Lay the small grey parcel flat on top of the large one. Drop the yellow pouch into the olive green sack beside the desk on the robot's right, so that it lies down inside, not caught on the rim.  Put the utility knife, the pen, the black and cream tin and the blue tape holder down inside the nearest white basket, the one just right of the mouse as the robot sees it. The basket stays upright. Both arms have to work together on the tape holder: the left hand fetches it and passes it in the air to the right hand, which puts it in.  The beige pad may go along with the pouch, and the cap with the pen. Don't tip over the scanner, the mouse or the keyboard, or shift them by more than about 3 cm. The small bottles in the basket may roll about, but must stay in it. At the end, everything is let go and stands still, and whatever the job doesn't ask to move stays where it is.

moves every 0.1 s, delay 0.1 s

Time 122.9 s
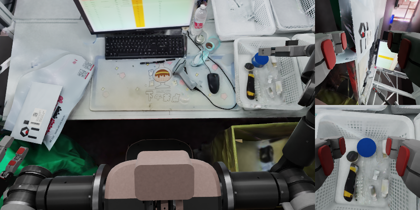C576 R640743381498588547600501503095e603637291 L341751267524532592498406534093e371721196

L500500500500500500505
hold
hold
hold
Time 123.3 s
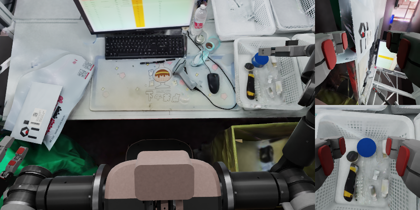C576 R640743381498588547600501503095e603637291 L341751267524532592498406534098e371721196

hold
hold
hold
hold
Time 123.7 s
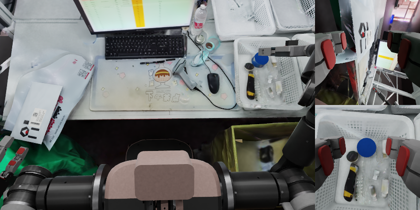C576 R640743381498588547600501503095e603637291 L341751267524532592498406534098e371721196

hold
hold
R480499496502495500500
R460498491504491501500
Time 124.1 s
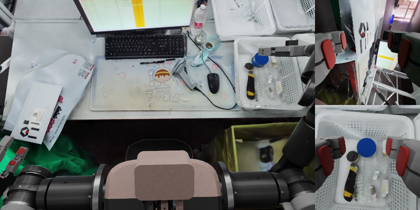C576 R635743379496587549600501508095e601633288 L341751267524532592498406534095e371721196

R450497487504490502500
R448495489505488501500
R447496487505488502500
R447497487505489502500
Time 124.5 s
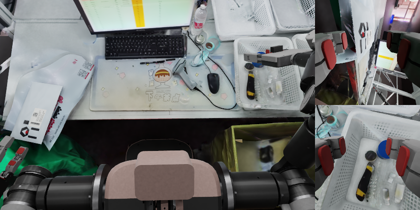C576 R615741374486584553597502523095e597625281 L341751267524532592498406534094e371721196

R448496488505488502500 L501500500500500500505
R447498486504488502500e508483481
R447498490505489502500e510486484
R446499491505489502500 L500500500500500500506
